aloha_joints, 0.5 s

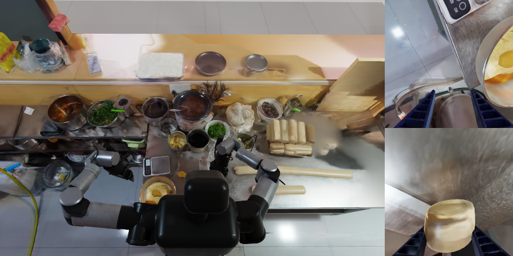R joints -65 -48 65 -84 -96 87 -4, 282 -145 49, -38 11 -92, -60 -78 15, 54. L joints -15 103 -26 -107 112 70 98, 250 385 139, -8 -24 -97, -33 -91 25, 48. Camera -88 37 1372, 49 -2 -87, 0 -100 2
[-0.269, 1.803, -0.454, -1.869, 1.948, 1.213, 1.708, 0.47, -1.137, -0.838, 1.137, -1.458, -1.682, 1.523, -0.071, 0.52]

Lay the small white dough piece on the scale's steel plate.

[-0.269, 1.803, -0.454, -1.869, 1.948, 1.213, 1.708, 0.48, -1.145, -0.831, 1.133, -1.471, -1.684, 1.496, -0.008, 0.49]
